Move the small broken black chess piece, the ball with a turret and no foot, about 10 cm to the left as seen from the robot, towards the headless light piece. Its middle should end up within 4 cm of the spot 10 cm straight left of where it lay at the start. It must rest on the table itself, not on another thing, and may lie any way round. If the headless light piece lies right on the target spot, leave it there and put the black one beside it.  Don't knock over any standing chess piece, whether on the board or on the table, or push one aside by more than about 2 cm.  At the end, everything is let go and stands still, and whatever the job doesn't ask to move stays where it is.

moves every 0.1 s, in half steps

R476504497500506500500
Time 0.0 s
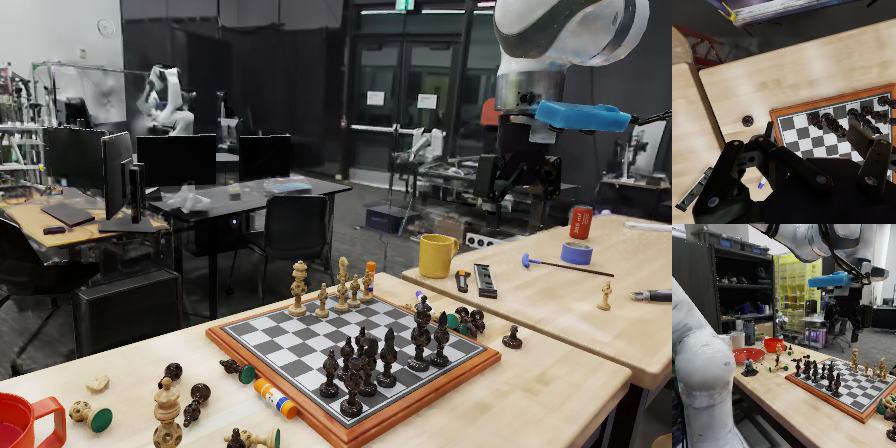C514 R567540413503600492412499453088e611461307

R451510497502510501500
R404518494502516501500
R368526490502520501500
R339534488502522501500
R329536490502524499500
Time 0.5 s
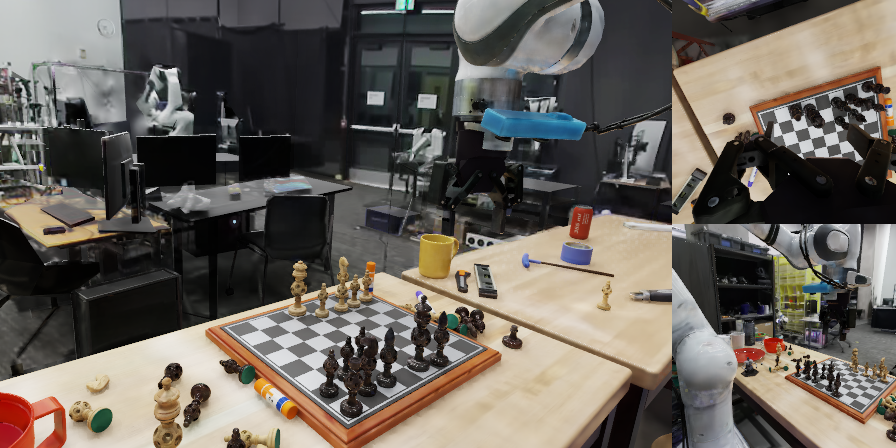C514 R552543411502600494408499460088e608460310

R323534494502526499500
R320532498502528501500
R318530499502530501491
R318530499500530500491
R316530498500530500486
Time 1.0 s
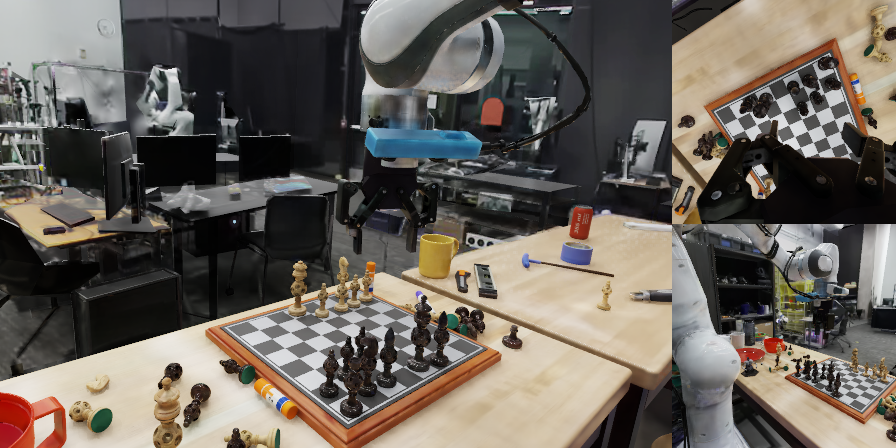C514 R520550408502600497403501475079e596458321

R313532500499530502494
R313532500499530502489
R311534499499530502494
R313536502500530500488
R312538504500530500493
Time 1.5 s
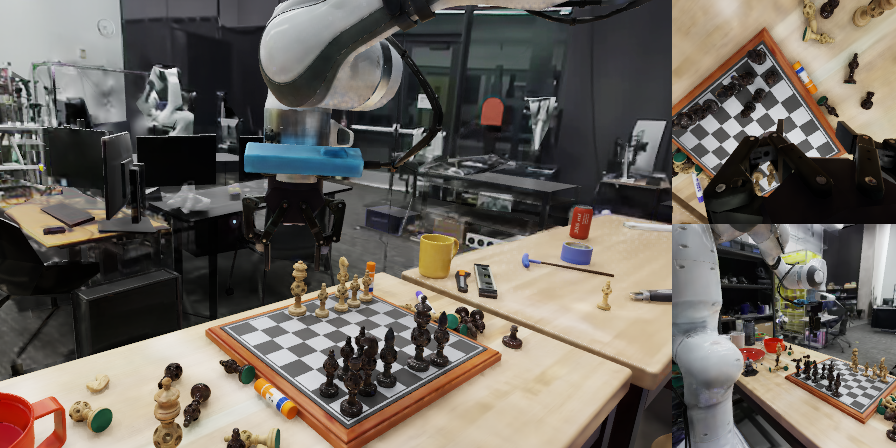C514 R484557404500600497400500493064e578461336

R317550507502528499488
R319562508502526499494
R336576508503526497489
R350586510502524499494
R378584512504522499493
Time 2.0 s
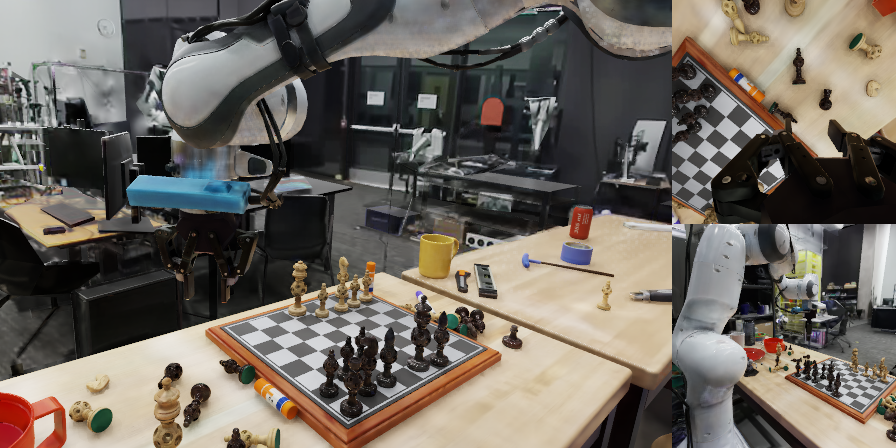C514 R455570402500600498400500508049e559472349

R401580514504520499500
R428562513504514499500
R446544514502508499500
R467524516502506499500
R479508515
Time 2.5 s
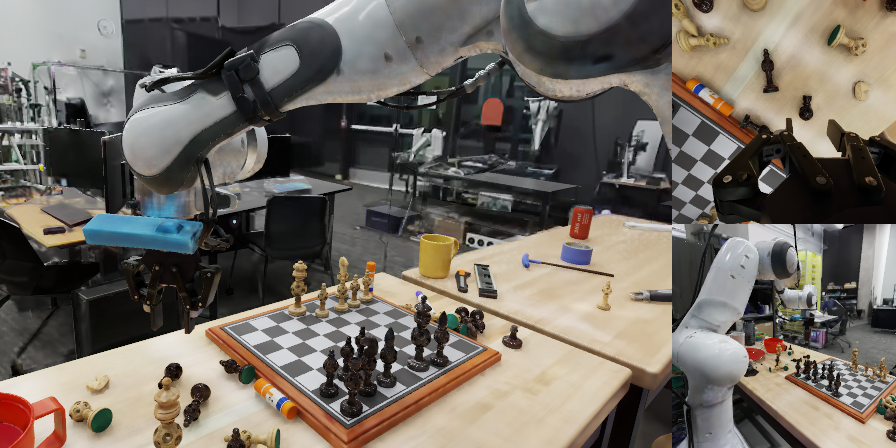C514 R444581402500600498401500514048e549480354

R488500513
R493496510
R495496509
R496500505
hold
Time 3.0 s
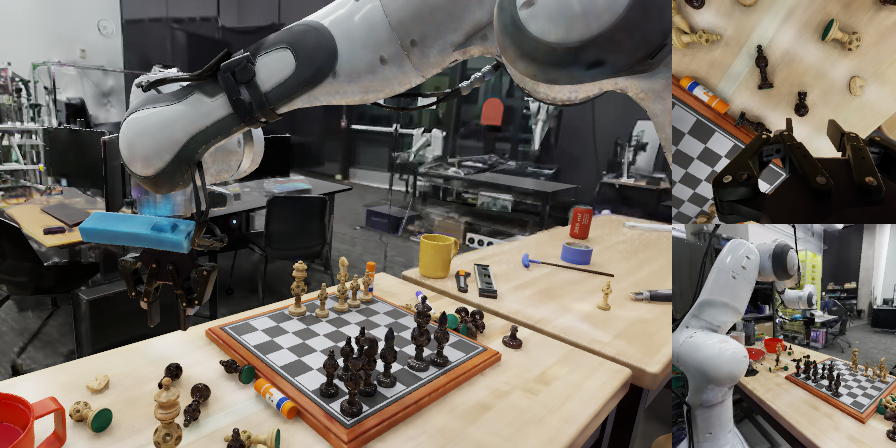C514 R443580404499600500401499515048e548481354

hold
hold
hold
R504498501
hold
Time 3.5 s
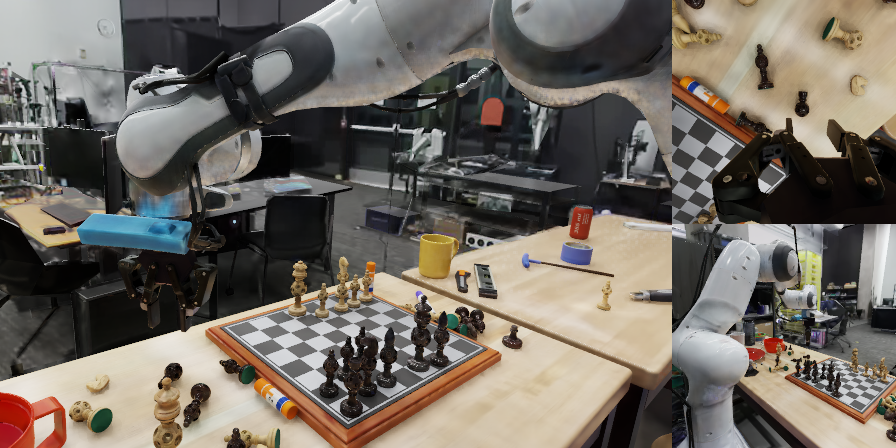C514 R443581404500600500401500516048e547482355

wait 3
R500522500
R500546500500498500500
R499572502
R497590503501496502500
R495590503
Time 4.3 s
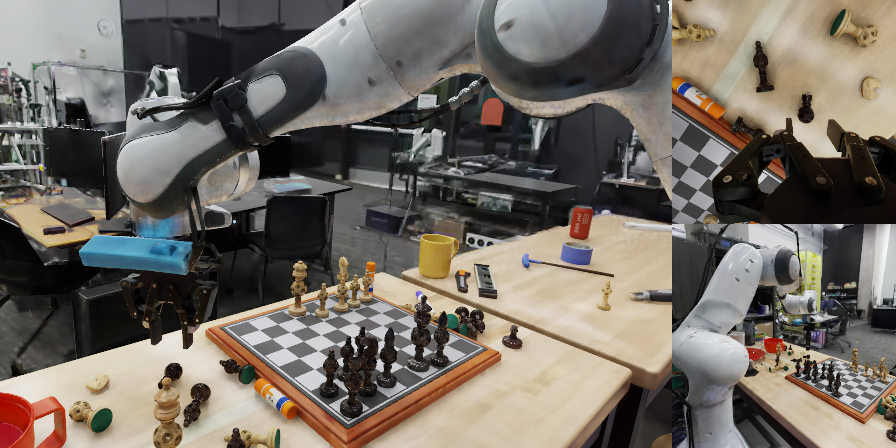C514 R443590404502600499401502515048e545485356

R497584503503496505500
R498568501503496505500
R498554501
R498538501
R498528501
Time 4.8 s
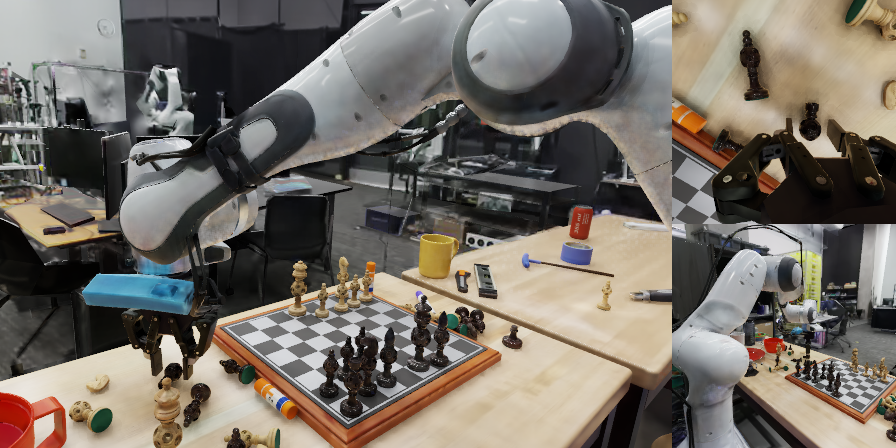C514 R443601404502600499401502514048e542489358

R499516502501498504460
R500510500501498504460
R498504499503498505460
R498504499503498505465
R500504500501498504473
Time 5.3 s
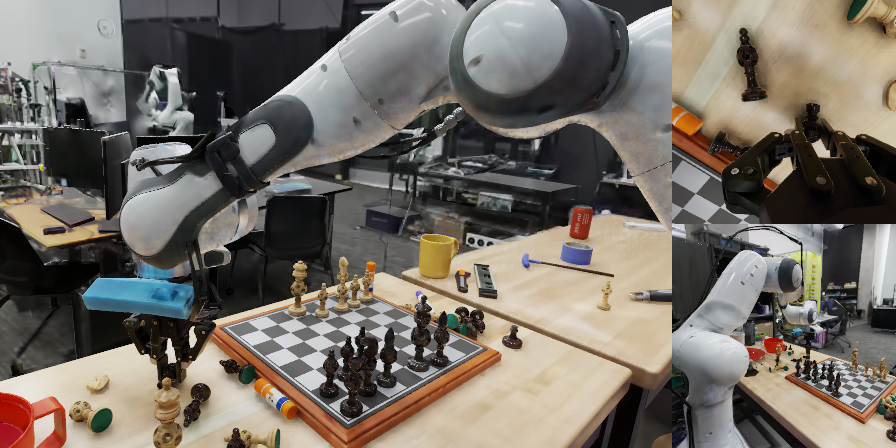C514 R443602404502600499401502514027e542489358

R500504500501498504473
R502504499501498502473
R503504497
R505504497
R505504497
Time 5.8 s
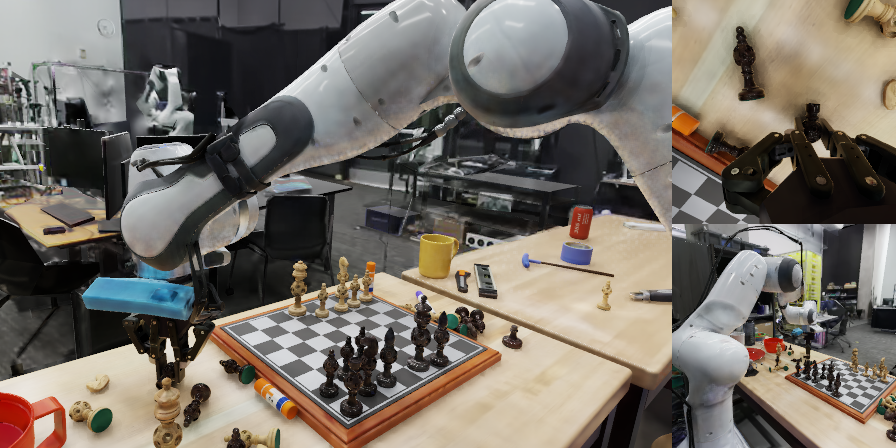C514 R442603405500600500401501514027e542489358

R505504497
R505490497
R505474497
R504452495
R502430494
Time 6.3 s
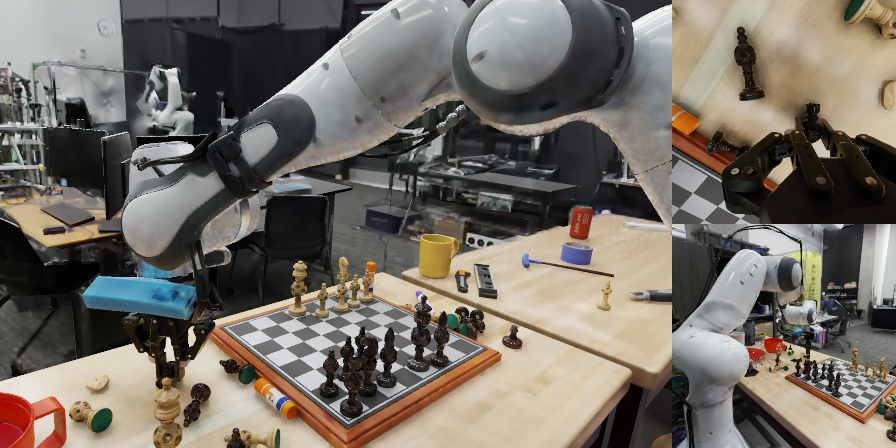C514 R442601405500600501401500514027e542488358

R499422489
R496422484
R497442487
R499460489
R500474494
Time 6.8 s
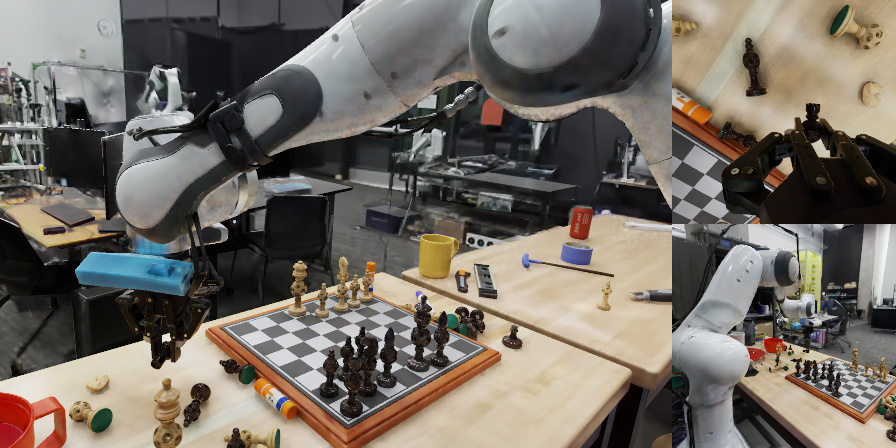C514 R441593403499600502401499513027e544485355

R501480496
R499482496
R499482496
R497482497
R495484496
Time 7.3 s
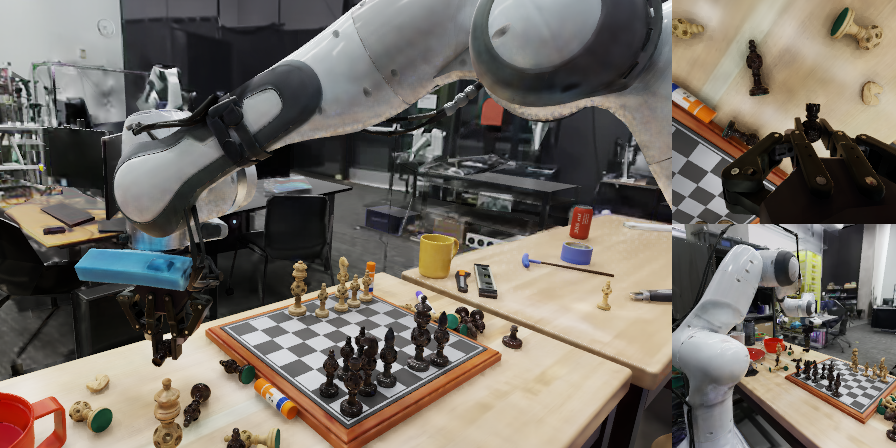C514 R442591403501600501401501513027e544485355

R497490497
R497496497
hold
R499504498
R499504498
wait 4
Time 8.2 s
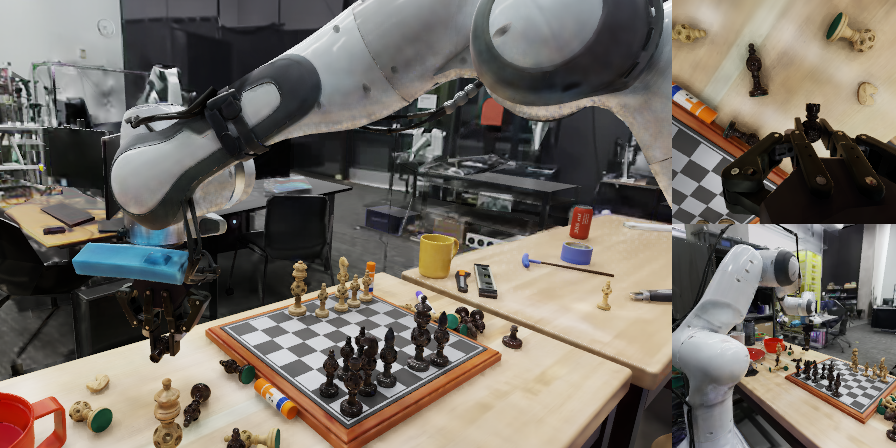C514 R441590403501600500401501514027e544485355

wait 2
R485500487500490500490
R470498473500482500490
R450492457500472500490
R435490449500468500490
R430492452502464501490
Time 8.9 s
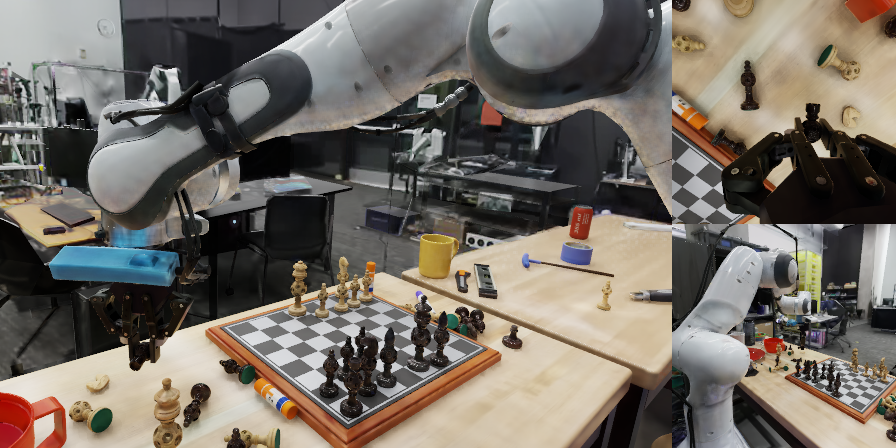C514 R435589394500600498400500500027e542486354

R434498461504462499490
R453518483504464499490
R470536502504466499490
R482550514504476499490
R487552517506486500490
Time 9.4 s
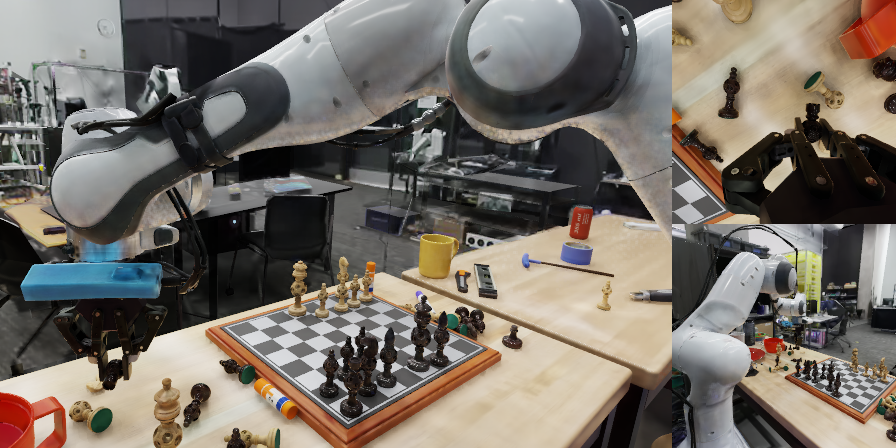C514 R430593388501600497402501481027e538490354

R485546517506494502490
R483530516506496502490
R481522516507496504490
R479516515507496504490
R480518513507498504490
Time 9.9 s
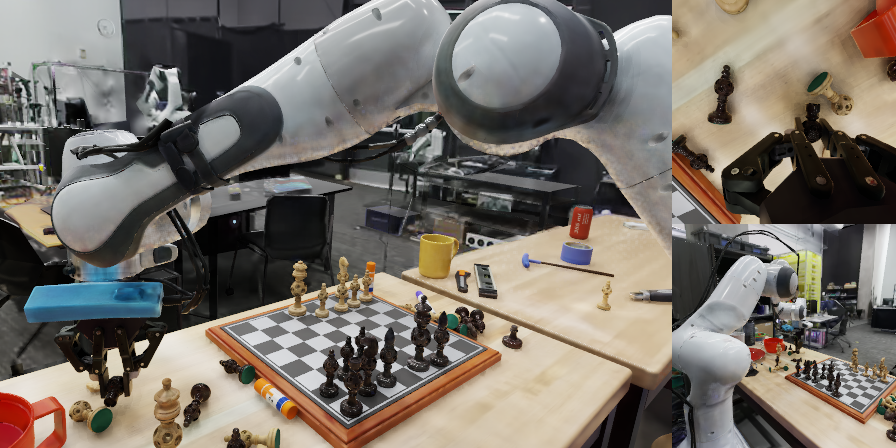C514 R430599388502600497402501480027e536493355

R480520511507498504490
R480516511507498504490
R480518511508498502490
R480518511508498502490
R480514511508498502490
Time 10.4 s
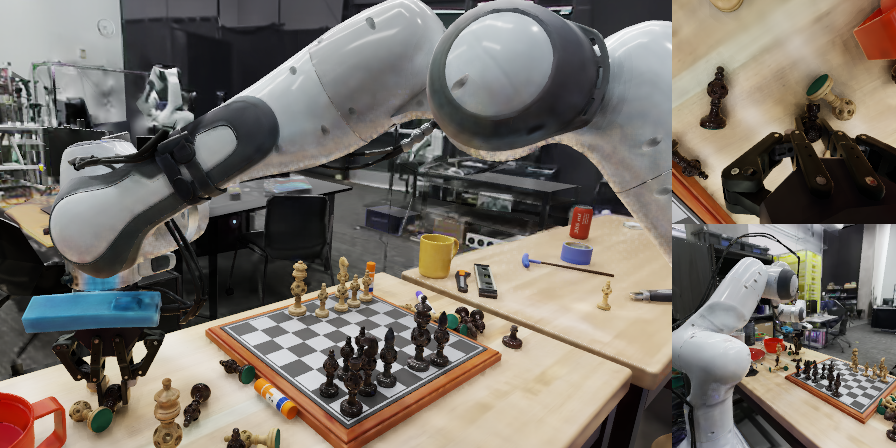C514 R429602388502600496402501479027e535495355

R482510514507498504490
R481504516507500504490
R483502516507500504490
R485502517508500502490
R486502515508500502490
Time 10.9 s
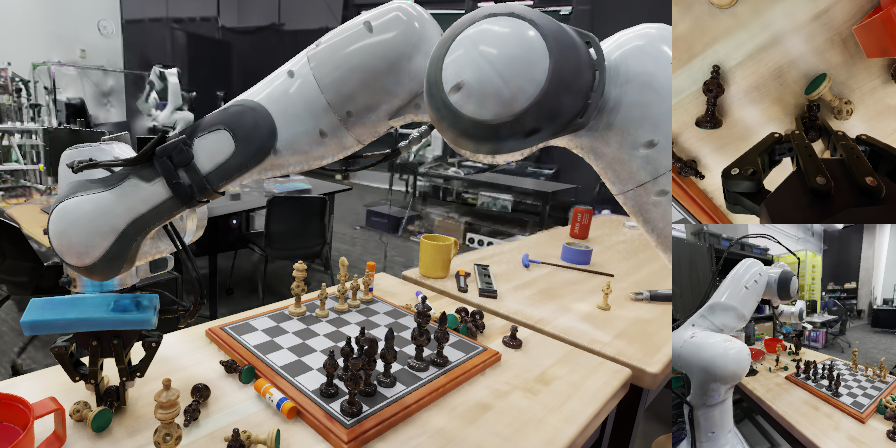C514 R428602388501600497402501479027e535495355

R486504513508500502490
R490504507
R495502505
hold
hold
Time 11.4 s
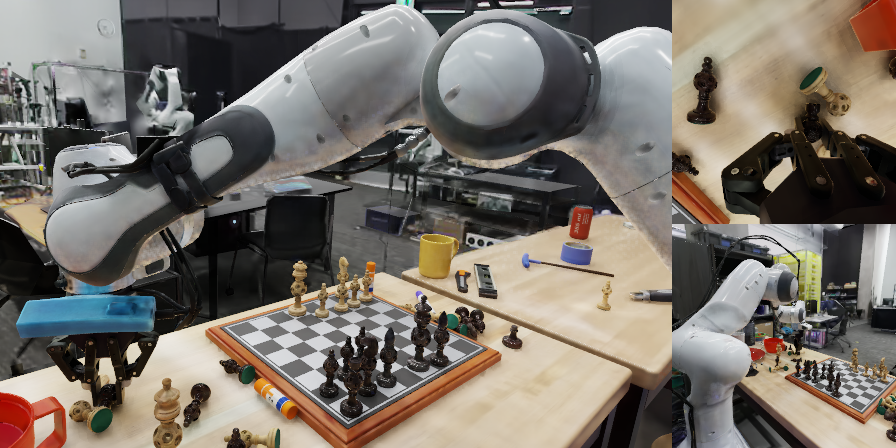C514 R426602389500600499402500478027e534496355

hold
hold
hold
hold
hold
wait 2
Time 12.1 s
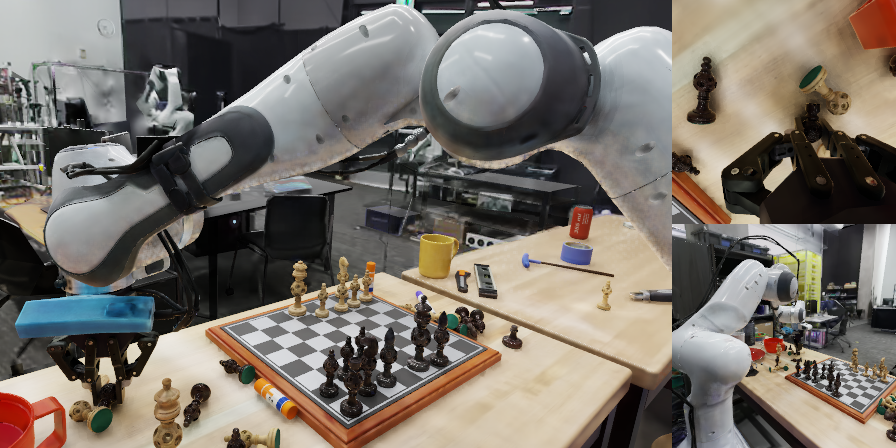C514 R426602389500600500402500479027e534496355

R502502501500500500514
R502504499500500500514
R502502499500500500514
R502498499500500500507
R501480496
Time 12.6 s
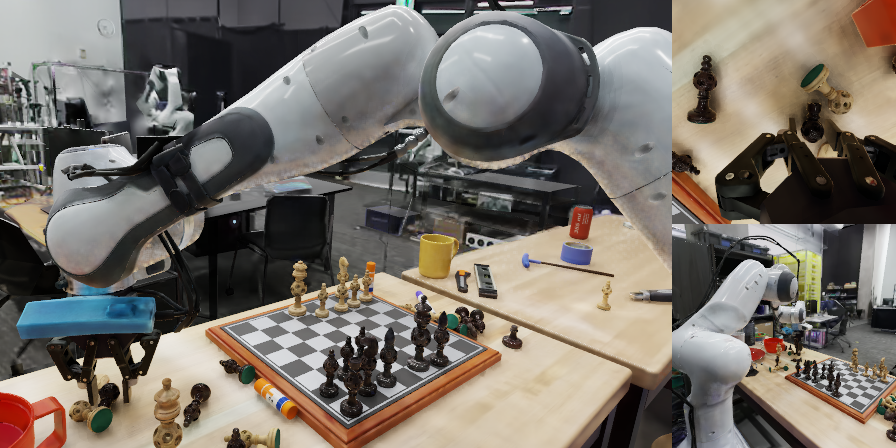C514 R427603390501600500402501479041e534496355

R501462496
R501428496
R504396495
R510376493
R513370489
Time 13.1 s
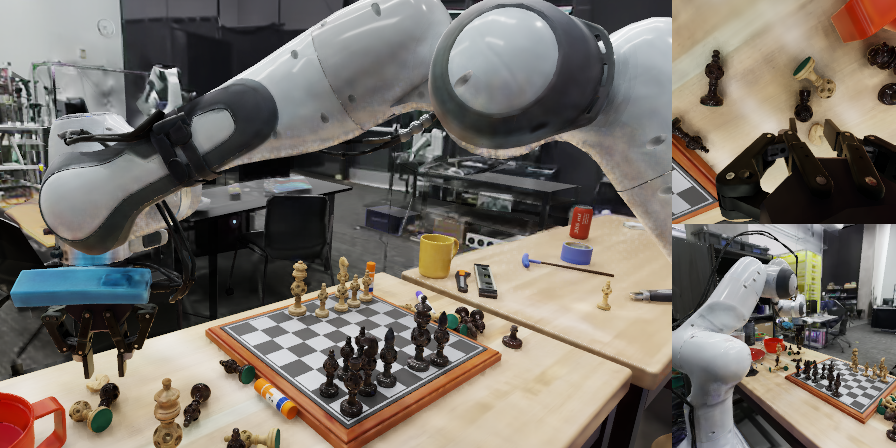C514 R425591392499600502402499479040e536493354

R514390485495498496500
R516412481493498496500
R514446479492498498500
R512470478490498497500
R512484478490498497500
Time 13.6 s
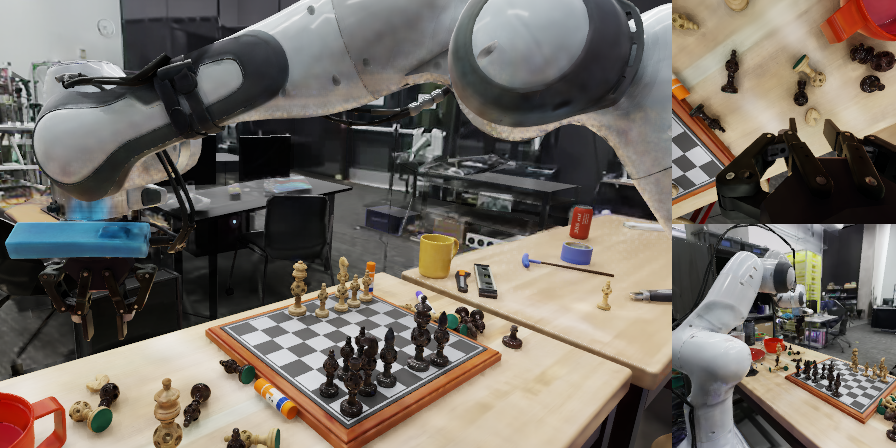C514 R425579392499600504402500480040e538489352

R510486478490498497500
R510486478490498497500
R510486480490498497500
R509486484492496498500
R505488489496496499500
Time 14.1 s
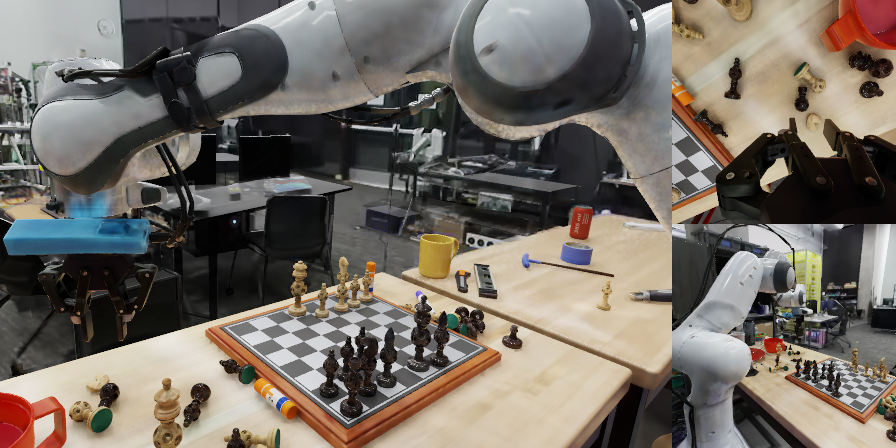C514 R426579390500600501402501480040e538489352

R504492495
R502496499
hold
hold
hold
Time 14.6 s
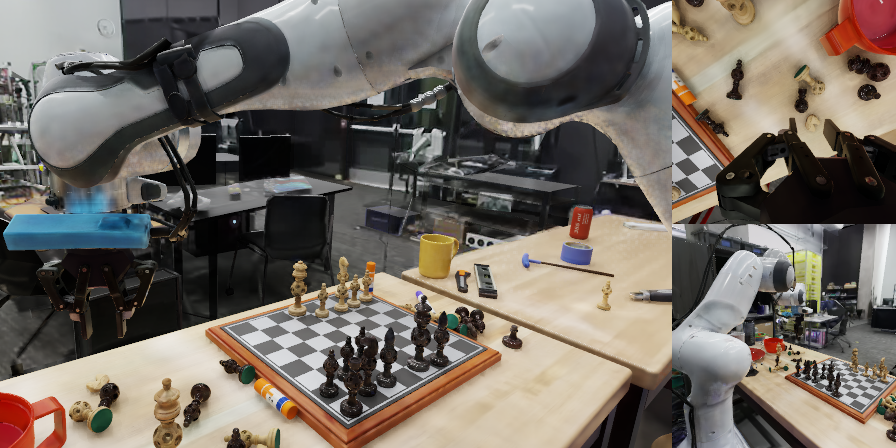C514 R427577389501600500402501479040e539489352

hold
hold
hold
hold
hold
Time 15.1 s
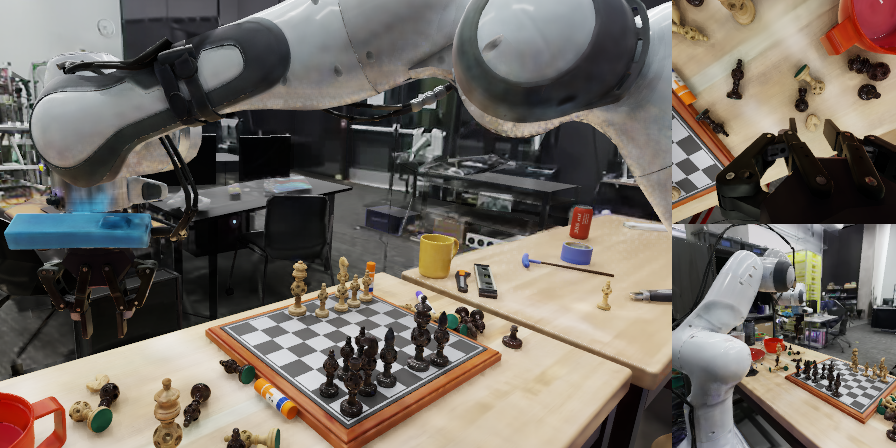C514 R427577390501600500402501479040e539489352

hold
hold
hold
hold
hold
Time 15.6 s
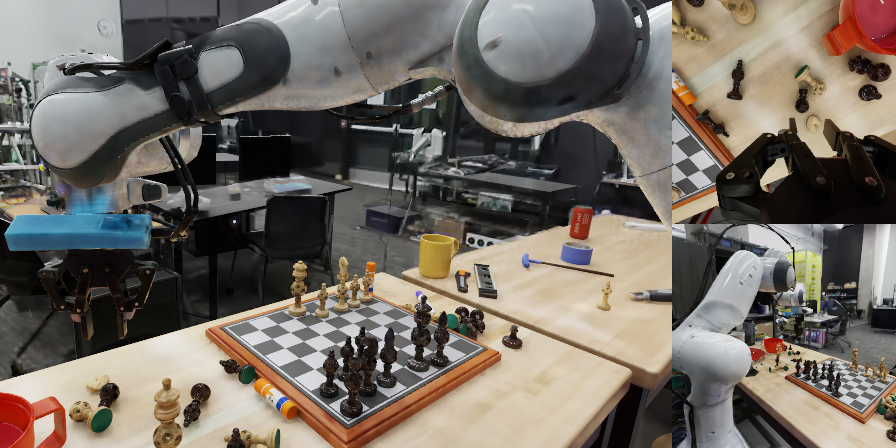C514 R427578389501600500402501479040e539489352

done
